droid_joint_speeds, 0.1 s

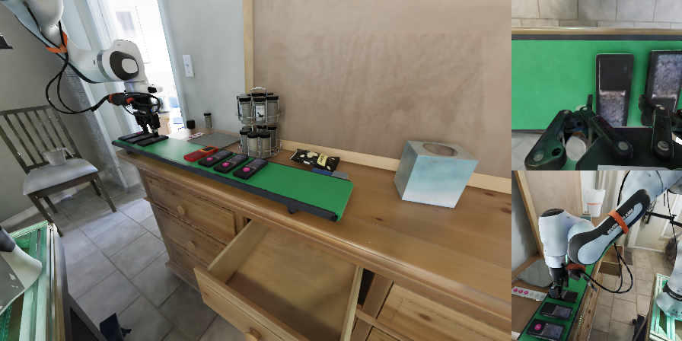R joints 15 14 20 -117 -7 130 26, 486 330 76, 0 0 -100, -24 97 0, 67. Camera 250 -611 335, 59 66 -47, 73 -68 -4

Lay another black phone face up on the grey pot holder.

[0.03, 0.06, -0.04, -0.06, -0.03, 0.12, 0.02, 0.24]
